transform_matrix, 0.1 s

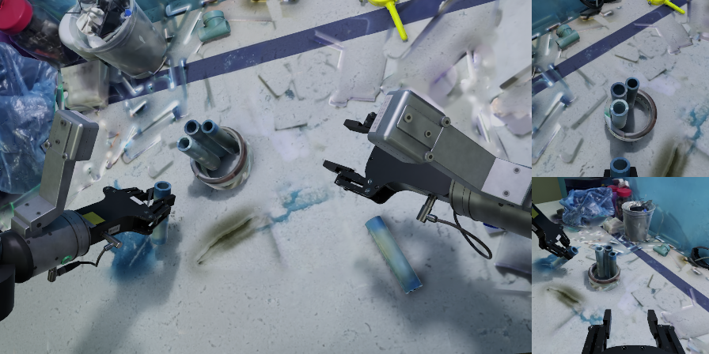R 320 -176 159, 54 76 -37, 82 -58 -1, 44. L 333 105 84, 43 -32 -84, -61 -79 -1, 23. Camera 126 -244 685, 31 28 -91, -10 -94 -33
right matrix: 0.221 0.815 0.535 0.320 0.302 -0.579 0.757 -0.176 0.927 -0.006 -0.374 0.159; gripper: 0.044
left matrix: 0.663 -0.612 0.431 0.333 -0.520 -0.791 -0.323 0.105 0.538 -0.010 -0.843 0.084; gripper: 0.023

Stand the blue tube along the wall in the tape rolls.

left matrix: 0.627 -0.562 0.539 0.334 -0.426 -0.827 -0.367 0.095 0.652 0.000 -0.758 0.091; gripper: 0.000
